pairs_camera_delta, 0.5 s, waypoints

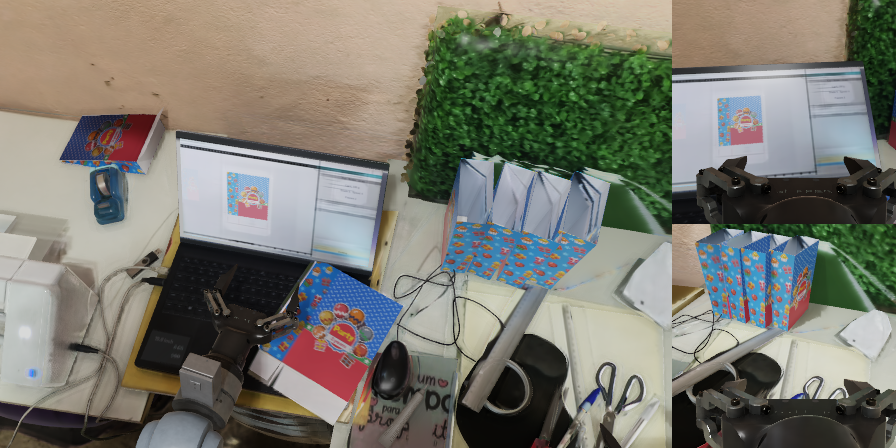R 419 273 753, -6 -41 91, 100 -10 2, 103. L -108 80 859, 28 -68 68, 95 27 -12, 103. Camera 930, 0 -49 -87

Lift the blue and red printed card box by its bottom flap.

L: position x=-42 y=-56 z=+3 rotation rx=-4.5 ry=-6.4 rz=-7.7
